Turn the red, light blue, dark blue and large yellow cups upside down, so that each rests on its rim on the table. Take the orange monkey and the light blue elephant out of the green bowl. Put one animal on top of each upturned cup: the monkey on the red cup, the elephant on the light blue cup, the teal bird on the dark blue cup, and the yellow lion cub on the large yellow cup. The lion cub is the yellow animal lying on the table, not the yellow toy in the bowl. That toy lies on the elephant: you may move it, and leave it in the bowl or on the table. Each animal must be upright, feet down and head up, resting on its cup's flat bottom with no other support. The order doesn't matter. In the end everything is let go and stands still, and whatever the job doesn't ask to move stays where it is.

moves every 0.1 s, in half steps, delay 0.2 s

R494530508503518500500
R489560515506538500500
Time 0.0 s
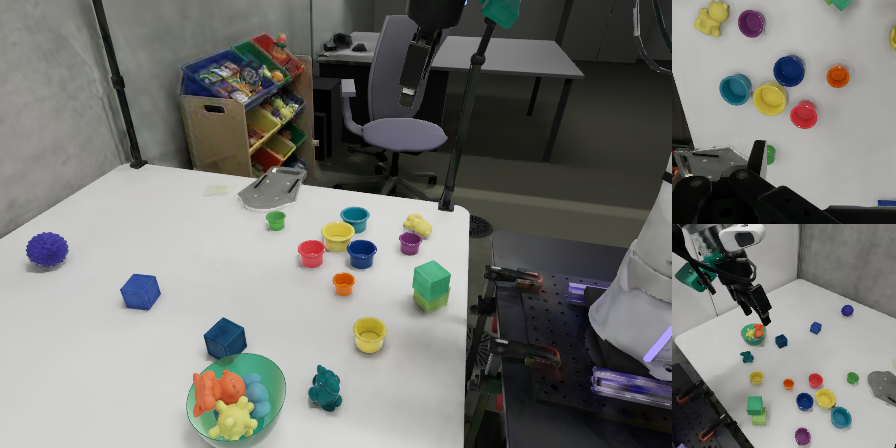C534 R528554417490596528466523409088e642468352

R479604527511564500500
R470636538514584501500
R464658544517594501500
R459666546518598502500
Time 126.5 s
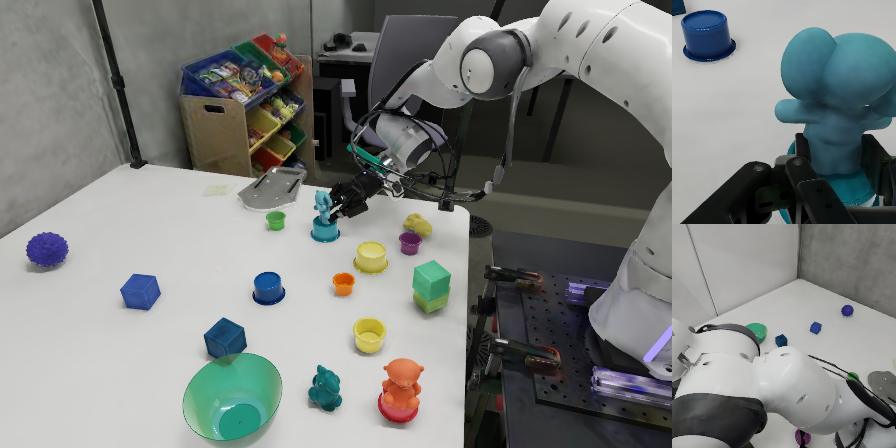C534 R491653483423544454449501586041e576542434

R500506503
R499506501
hold
hold
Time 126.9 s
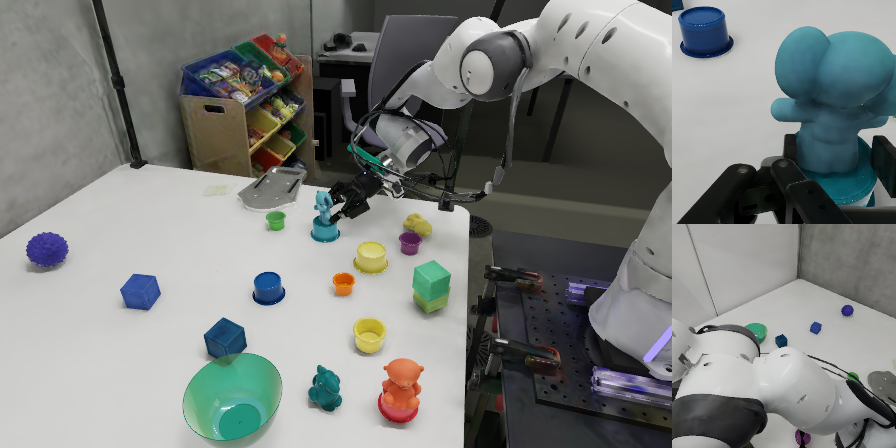C534 R491654483423544454449499586052e576542434

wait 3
R521490511
R543482523
R571460538501500499500
R592436546501498501500
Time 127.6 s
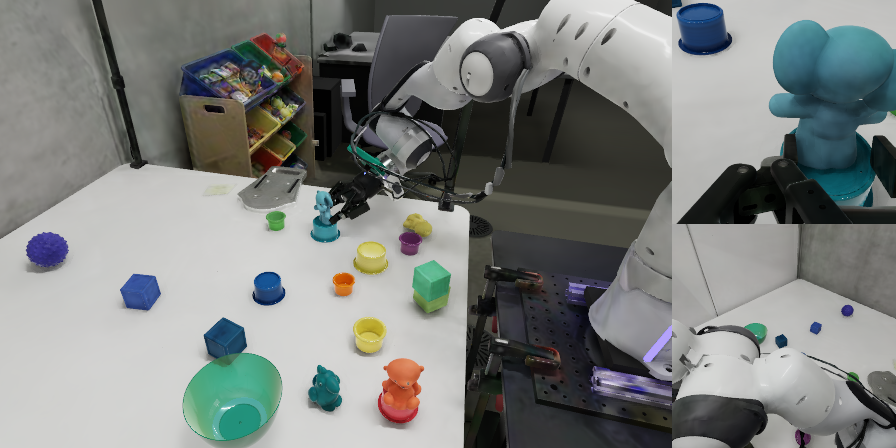C534 R491654484423544455449499586052e576542434

R602432534521488502500
R606436514541476500500
R601454488562466500500
R593468468577462497500
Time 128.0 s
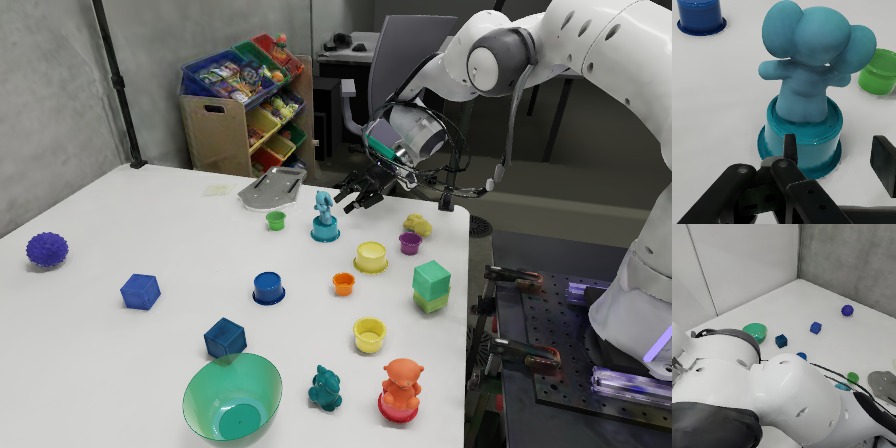C534 R502650494423548458449491585052e579539435

R591480457584458493500
R591484448585456492500
R596482444585452489536e498360442
R600480446584450488536e507368442
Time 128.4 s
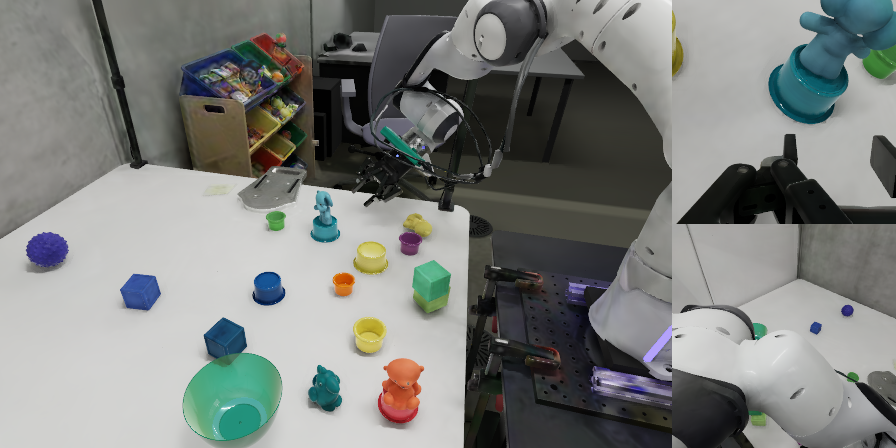C534 R514649497428562468436460566052e579526433

R601478447581446485534
R598476447580442483525
R594476449577440480517
R590478450577440478508
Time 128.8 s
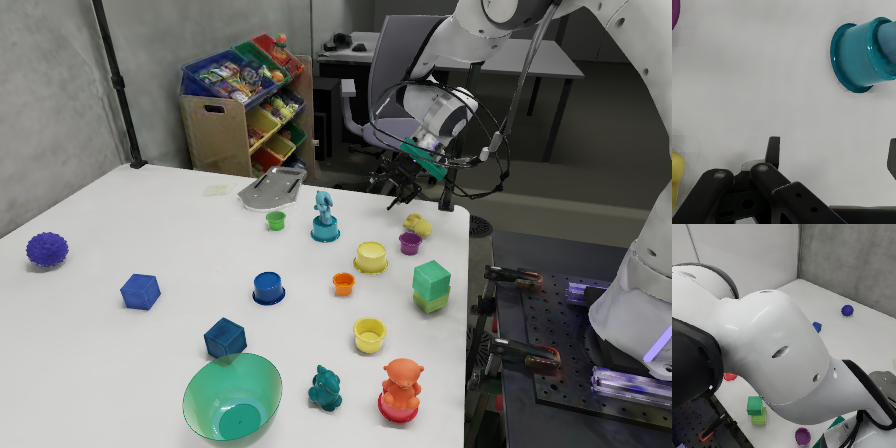C534 R527650496439578484421444525075e577512427

R587480450575438475500
R587480450571436470500
R587480452568432467500
R585480457567432463500
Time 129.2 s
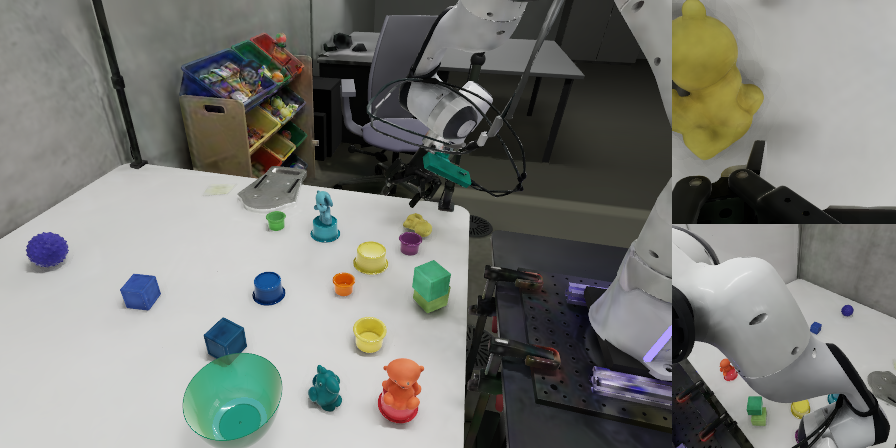C534 R540650495452588502414453479088e577503421

R575484463559438467500
R555486465542454475500
R548490472538456476500
R533490477528466483500
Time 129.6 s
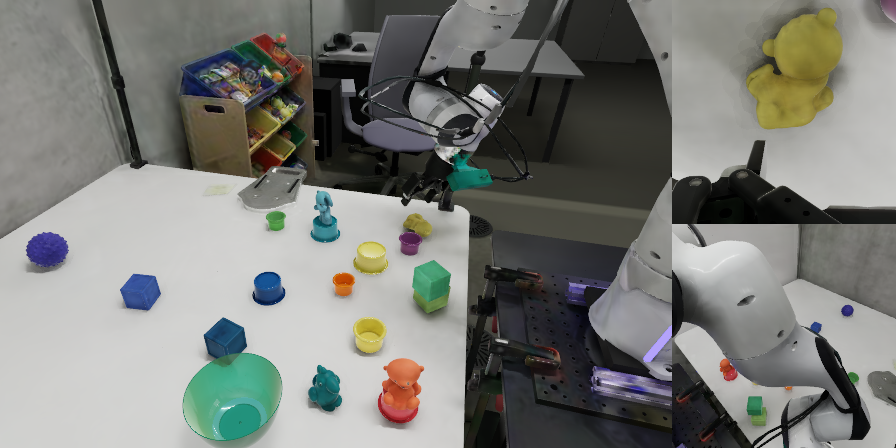C534 R552650492465591521422484440088e576499417

R520504487520476487500
R510518493513482491500
R506518495509488492500
R504516496505492493500
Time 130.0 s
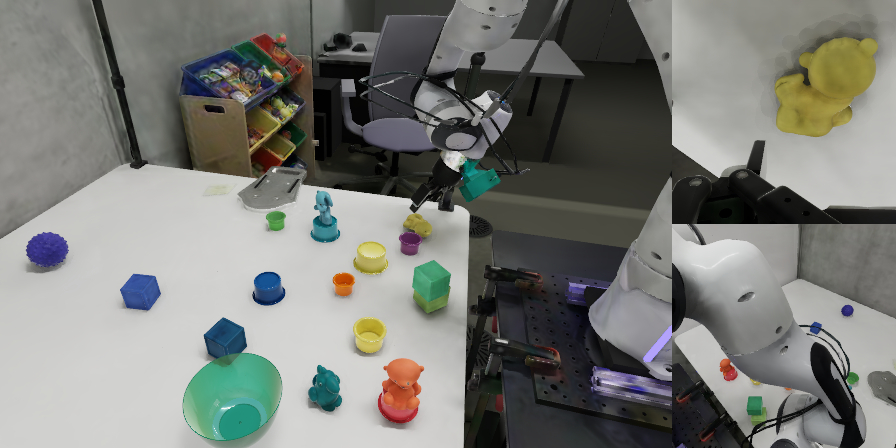C534 R555651491467590528429496430088e575499416

R503508497503494494500
hold
R503498500
R504498499
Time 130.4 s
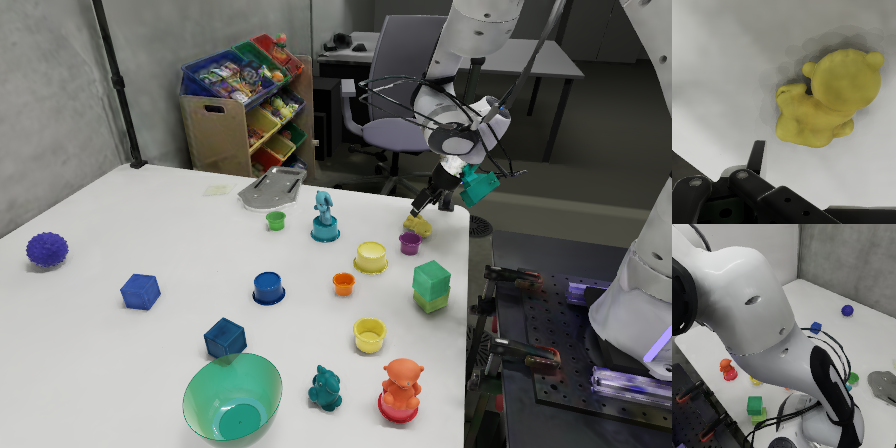C534 R555653490468591528431499428088e573501416

R504498499
R503498497
R503498497
hold
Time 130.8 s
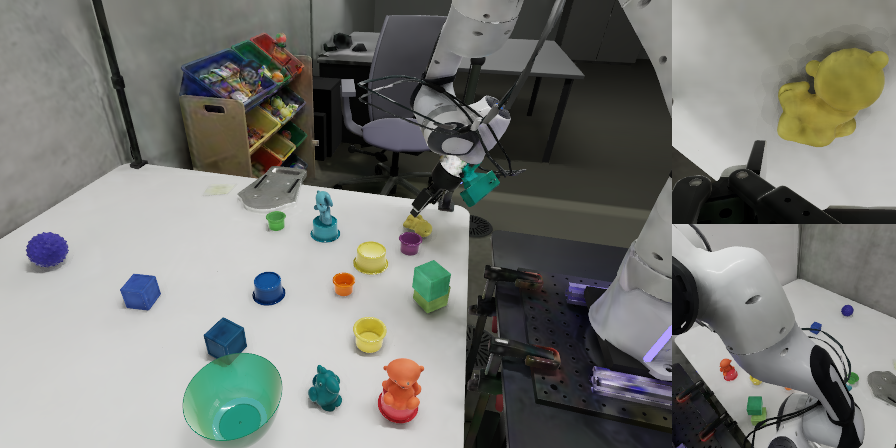C534 R555653491469591529432500427088e573501416

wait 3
R495522507
R487544515499502501500
R481566523
R476580530
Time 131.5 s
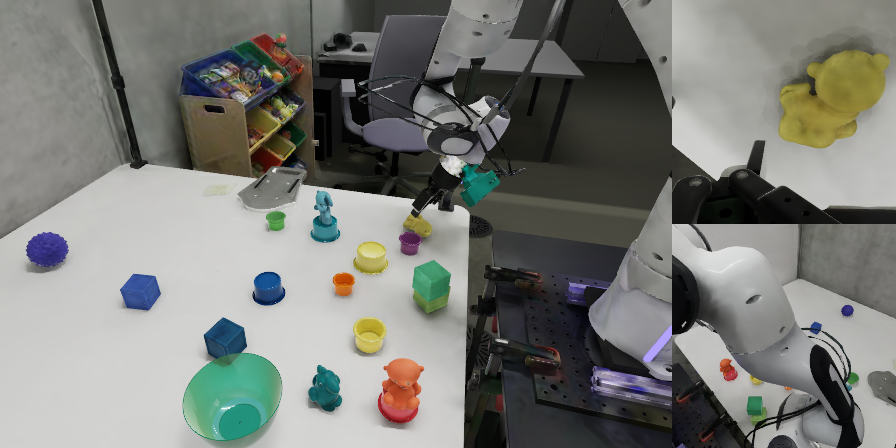C534 R556654491470591529432501427088e572502416

R475574526
R476562522
R481540518
R482522513500502506500
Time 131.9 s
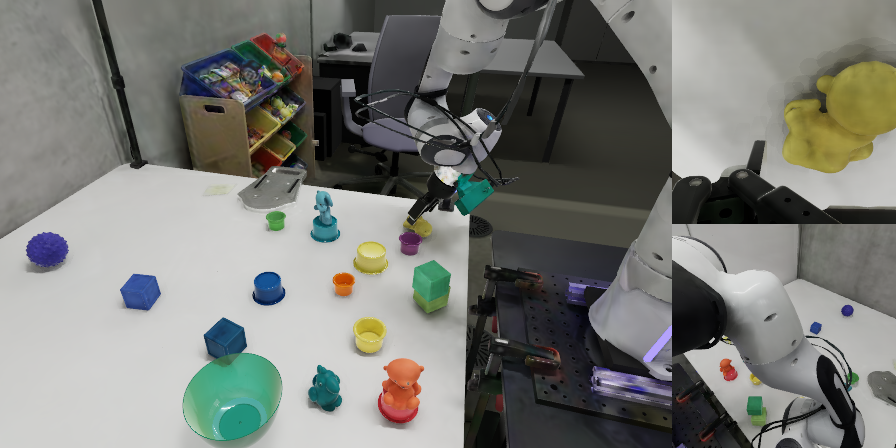C534 R554662493471591529432501427088e569509419

R485510511498502507500
R486506508498502507500
R487504507498502507500
R488506505497502506500
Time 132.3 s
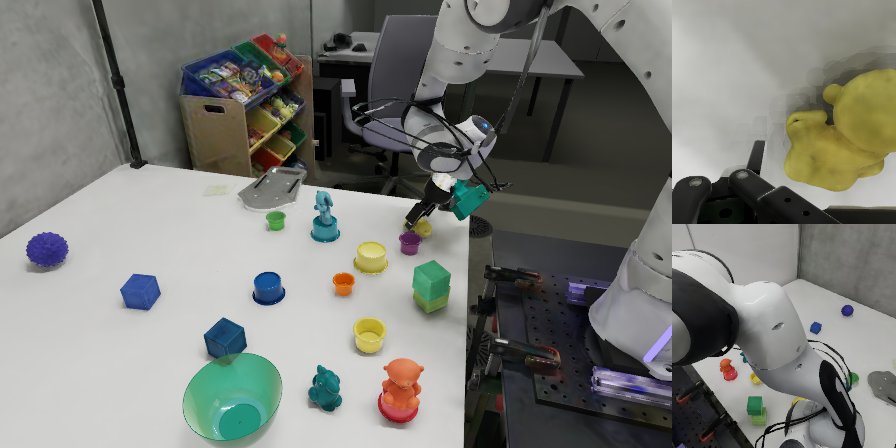C534 R553665494471591529432502427088e568513420

R493506504498502504460
R497506503497502503460
R499504501497502503460
R501502501499502501460
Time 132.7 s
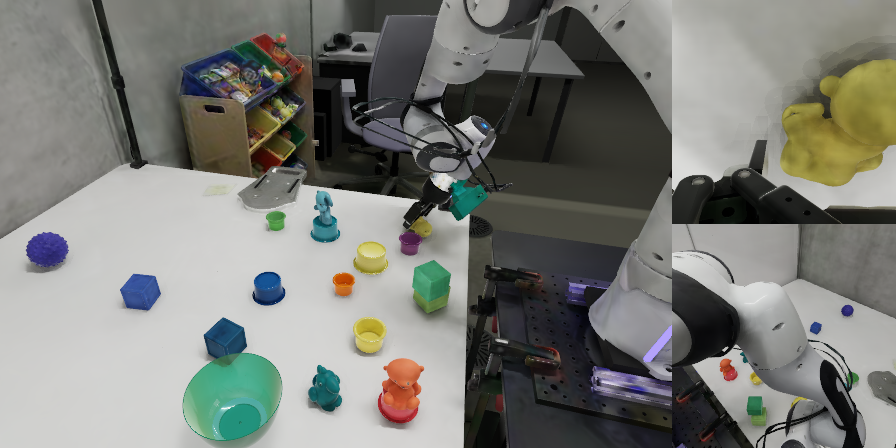C534 R552666495470591529432501427081e568513420

R501500501499500501460
R500500500500498500460
R500500500500498500460
R500500500500498500460
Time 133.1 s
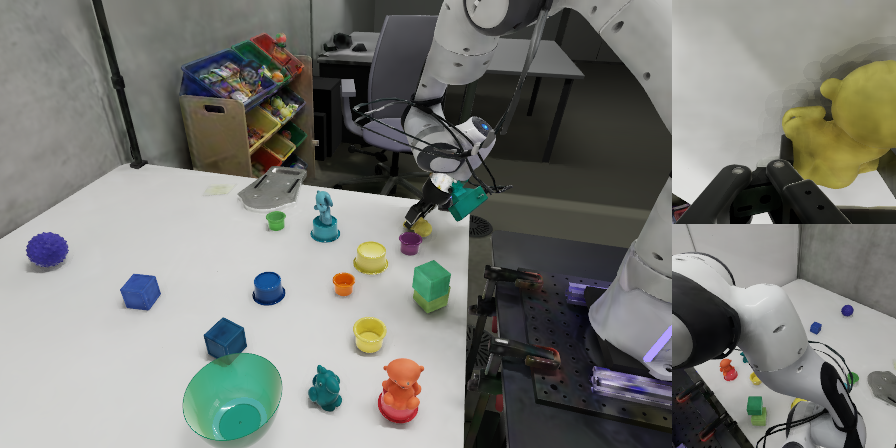C534 R552666495469591529431499428056e568514420

R500500500500498500460
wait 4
R499472499
R499444499
R492422486486506502490
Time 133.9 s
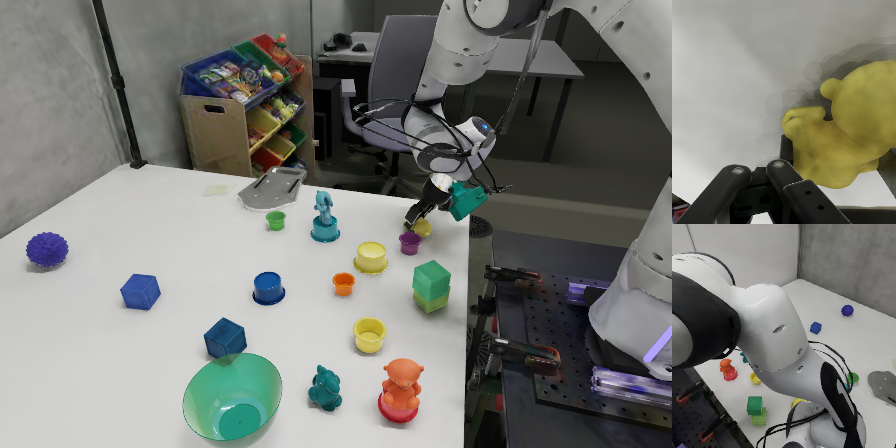C534 R552666495469591529431499428056e568513420

R486404473474516505490
R478412455460524507490
R479428448460524507490
R474446431450530511490
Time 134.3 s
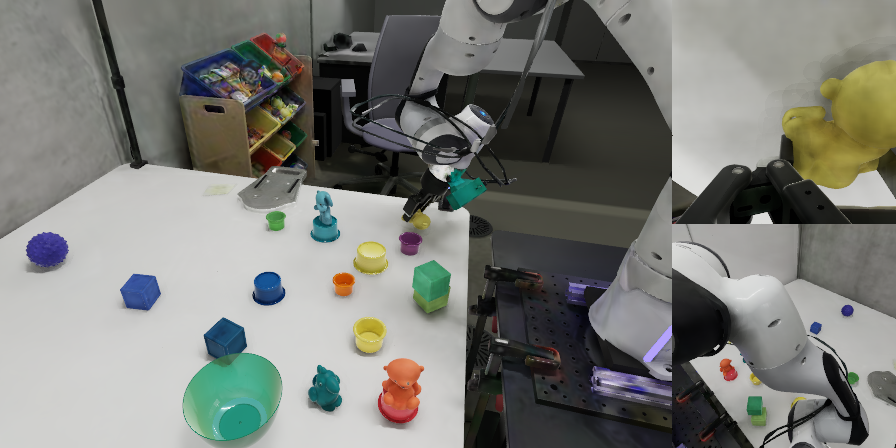C534 R549659496468593521427491432056e571508420

R481464433459524508490
R477468426446530509490
R471464421435538509490
R462458415423544505490
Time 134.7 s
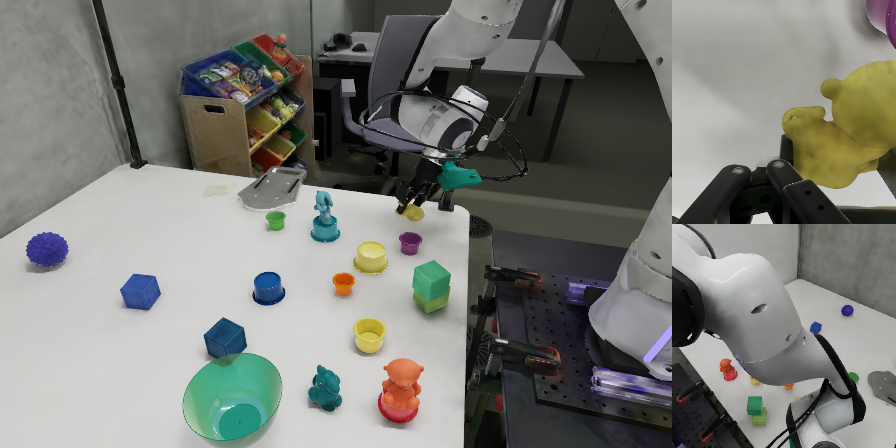C534 R545654490466594506421475445056e574503418

R457454418418546502490
R449454419417544498490
R448458423415544494490
R448466426414540487490
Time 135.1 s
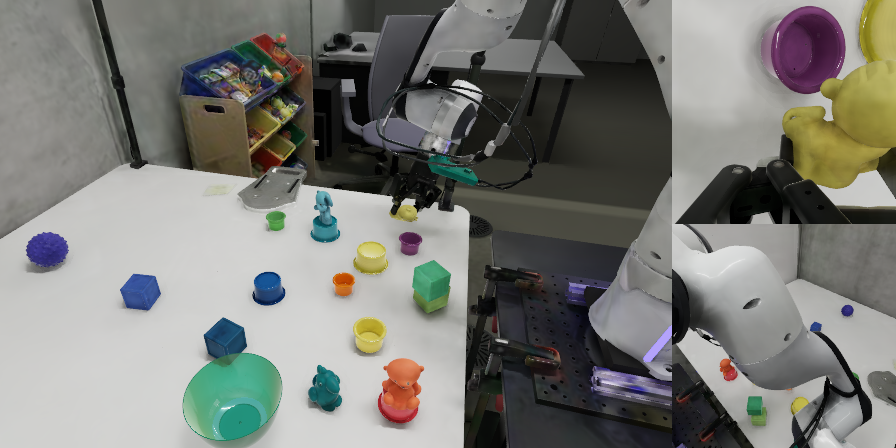C534 R539650478460589478414455477056e575502419

R450476429412538481490
R453482432410534477490
R452484433410530474490
R449484436409528470490
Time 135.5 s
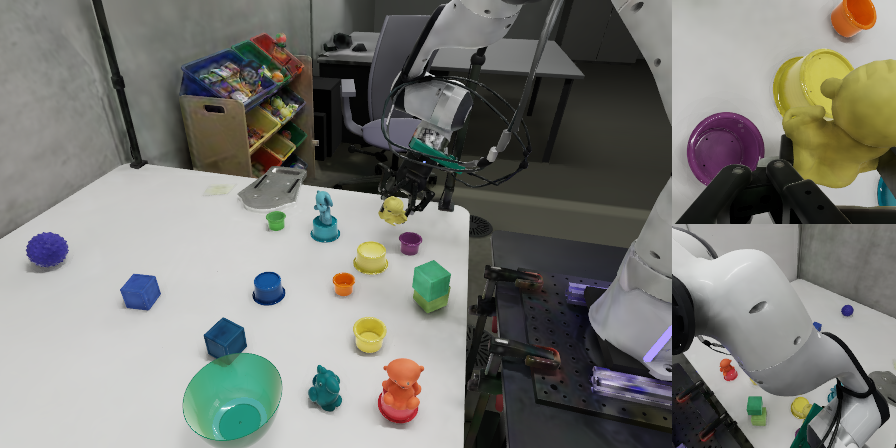C534 R531644466455574450411458517056e576505421

R446482436408524468490
R451496444419520471490
R455510454430516477490
R469530472454510485490
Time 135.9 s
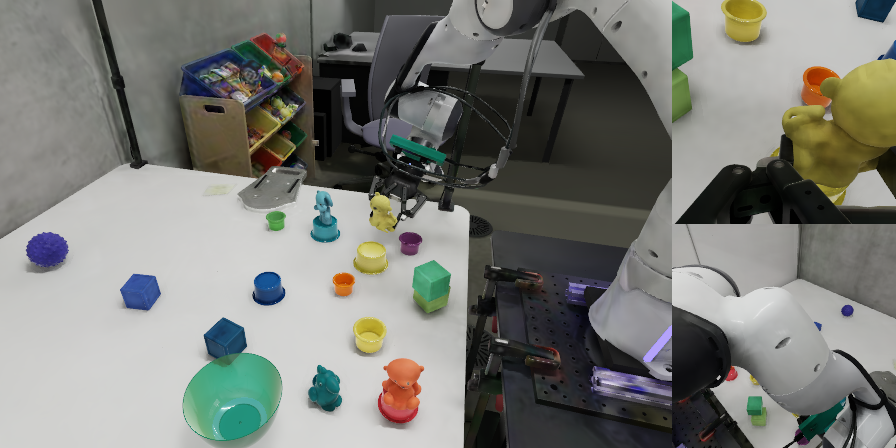C534 R525641455454552428412485545056e575516427

R474542486471506492490
R479530498483504497490
R479510503490504501490e509536513
R480494505493502501490
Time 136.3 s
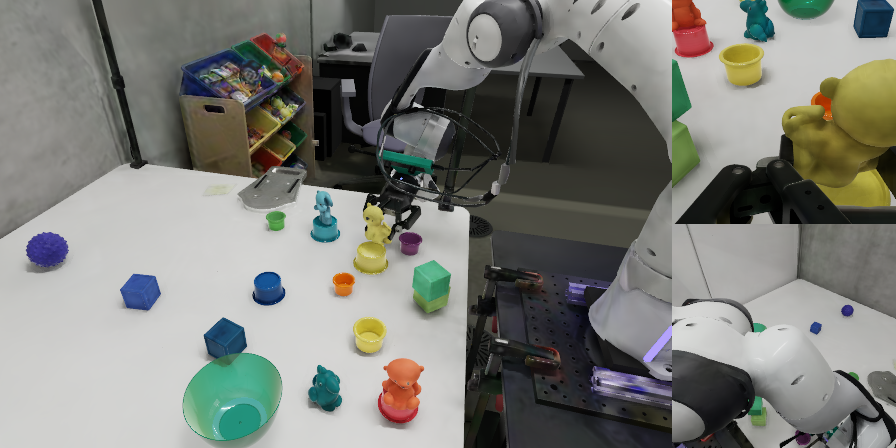C534 R522646450455538420414504550056e576528432

R480484505494502503490
R484484504
R487486501
R490490498
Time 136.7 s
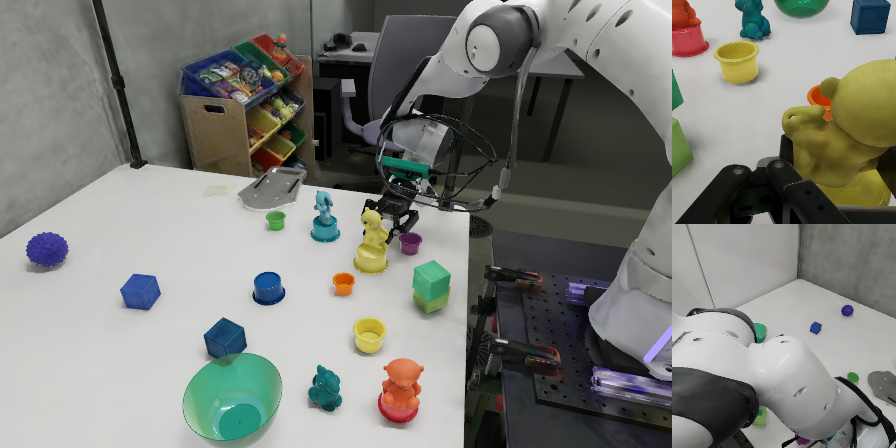C534 R521648450454537419414505551056e576531433

R494494497
hold
hold
hold
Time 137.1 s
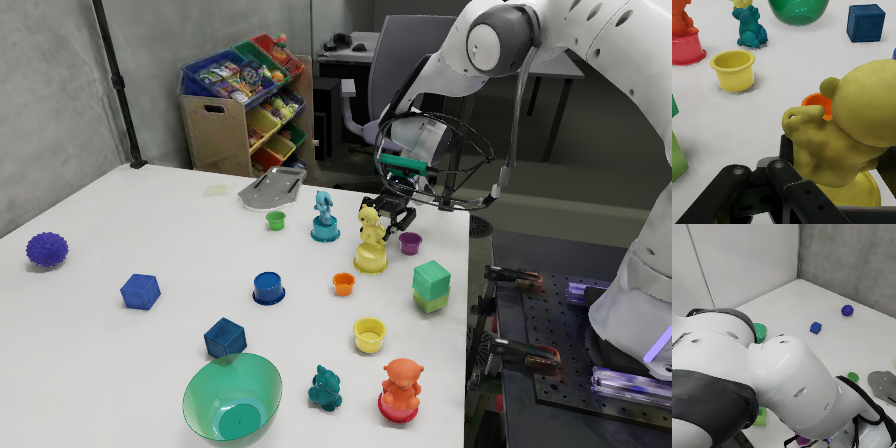C534 R519646450454535419414505551056e576532433

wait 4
R499514499499500499490
R499530496496500498490
R499536496
R499538496
R500534500
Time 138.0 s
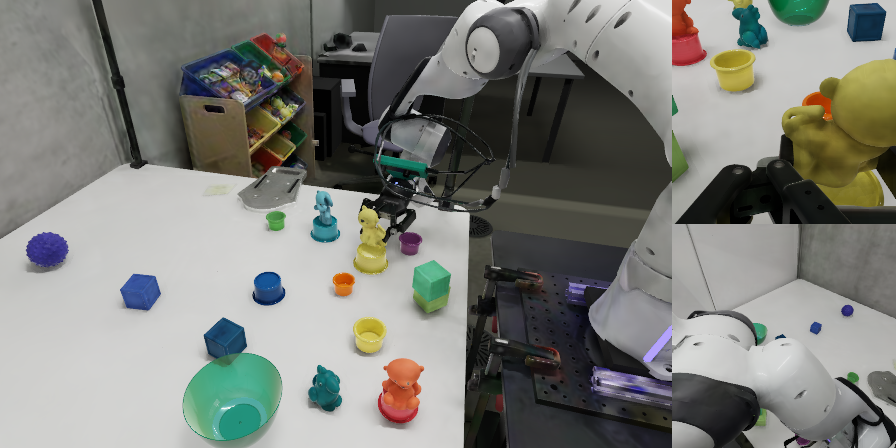C534 R519648450454535418414506551056e577533433

R497526503
R497516506
R497510506
R498510504
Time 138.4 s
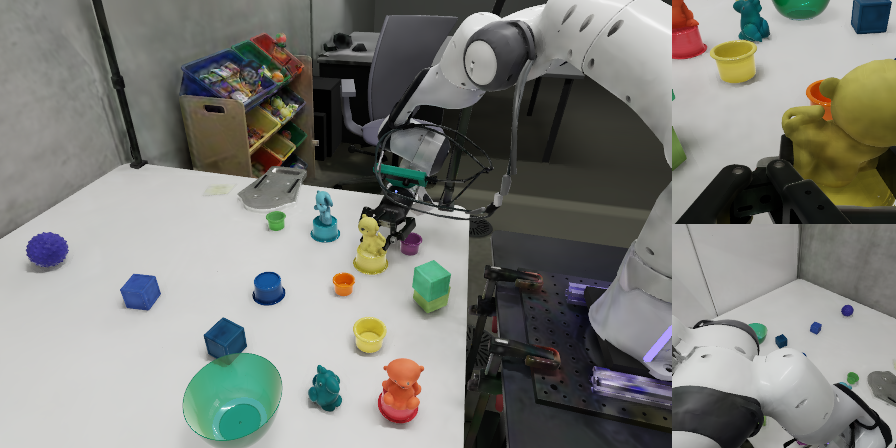C534 R520653449454533418414507551056e577538434

R498510504
R498510504500502500532
R500510503500502500532
R500510503501502499532
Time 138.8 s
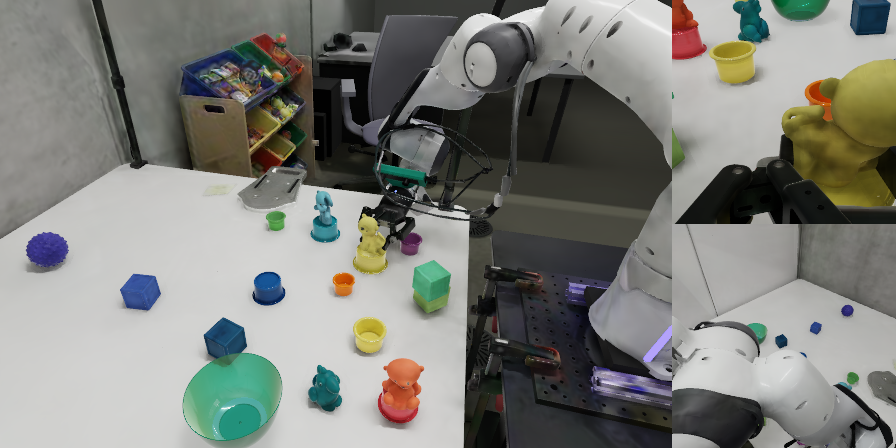C534 R520653449454533418414507551056e577538434

R499508501501502499525
R497502503501502499517
R496500504501502499508
R496498504
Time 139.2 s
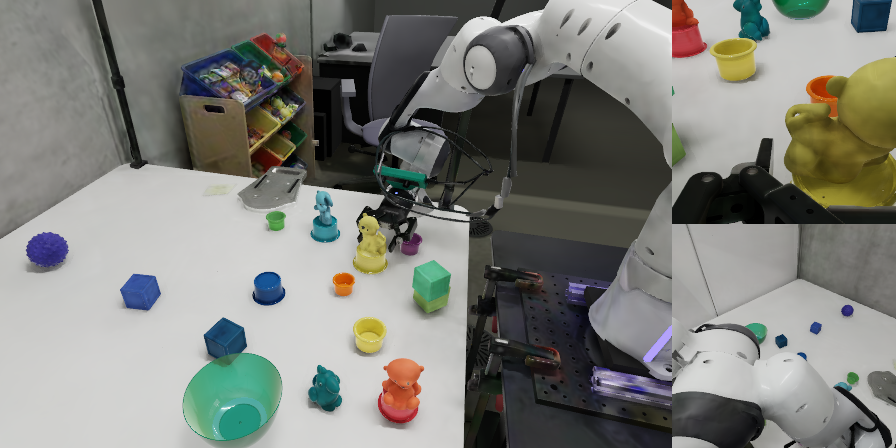C534 R520654449454533417414508551084e577539434

R496498501
hold
hold
hold
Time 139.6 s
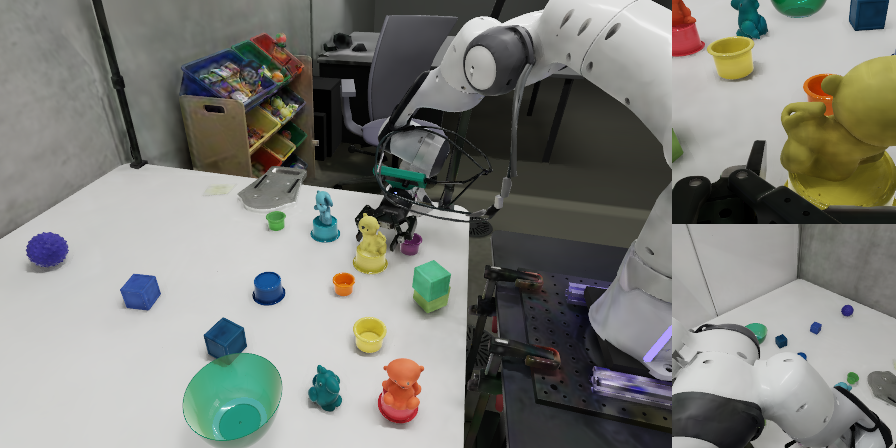C534 R520654450454533418415508551088e577539434

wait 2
R512484516
R523470536
R538450565
R555430586
R553398563514492501500
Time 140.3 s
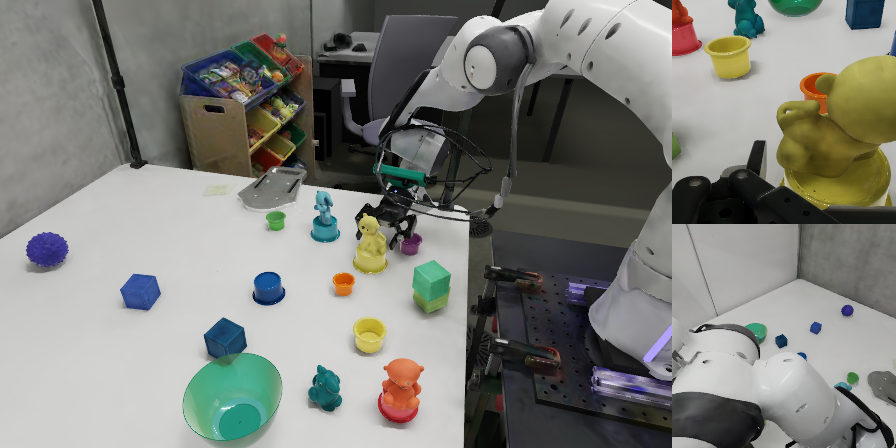C534 R520653452453534419415507552088e578539435

R545376532528488498500
R522350477547482495500
R504334431563476494500
R496328392571474492500
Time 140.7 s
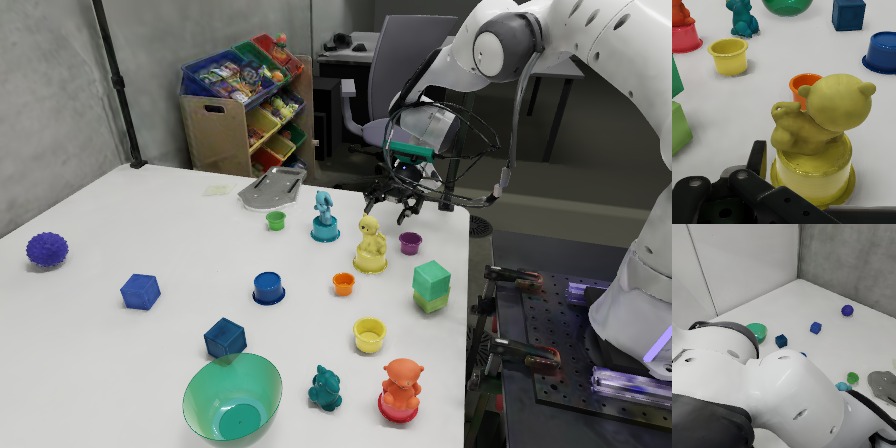C534 R525641464452540422416504554088e580530434

R500326367574472492500e528218292
R512350342571472492476e568250285
R528380327568470491476
R533422314564468490478
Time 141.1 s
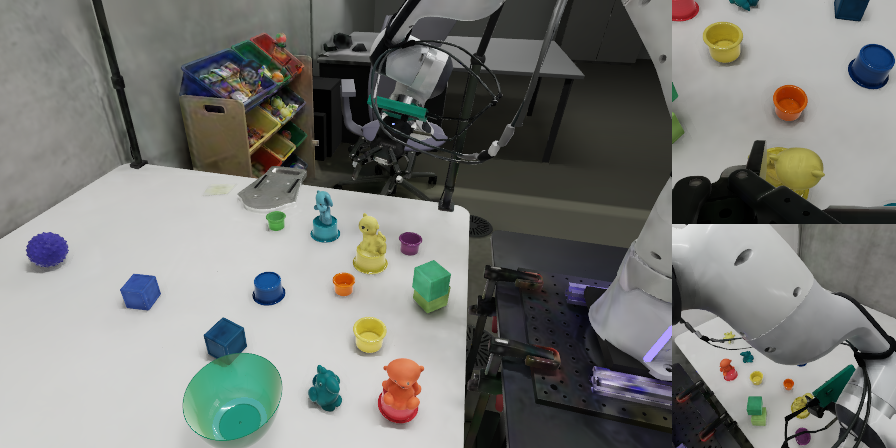C534 R516617459462568438410489543087e577497414

R521444317564466490488
R505466313563462491500
R493478313560458491500
R488488316555456495500
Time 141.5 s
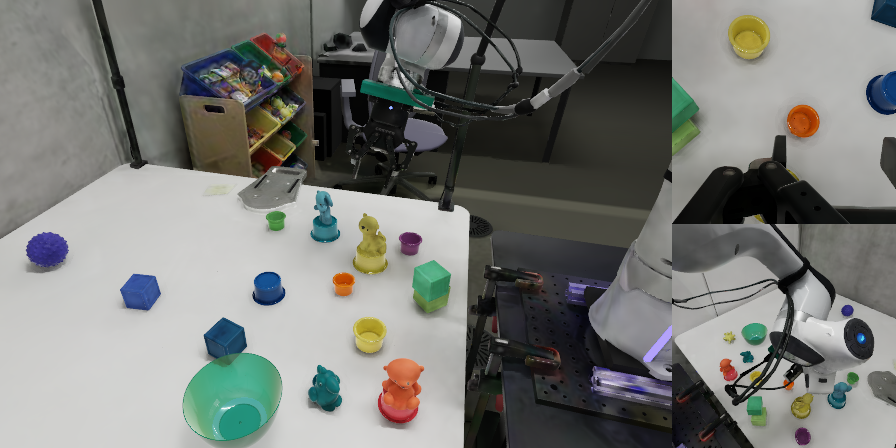C534 R514605435474588459404483524064e588473388

R483492322550454498500
R481494329544454503500
R478496338538452506500
R479512351535452506500
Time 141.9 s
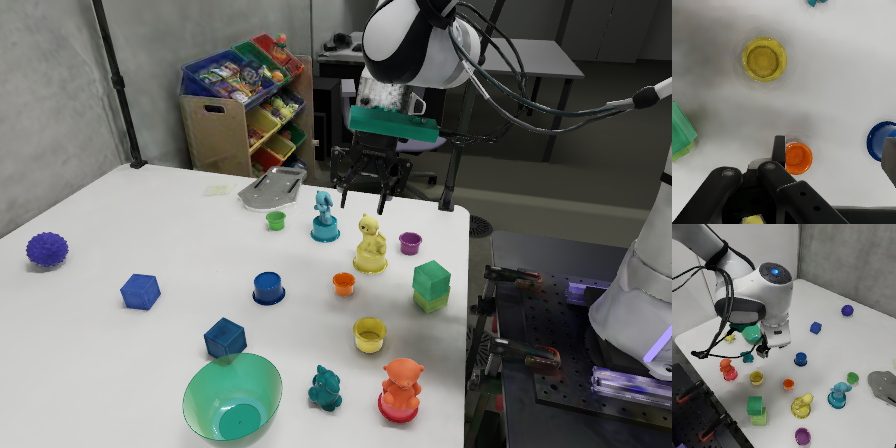C534 R509604406484597481401483498065e598467374

R477530360532454506500
R478562376533458500500
R476590386534460499500
R476620403534464496500
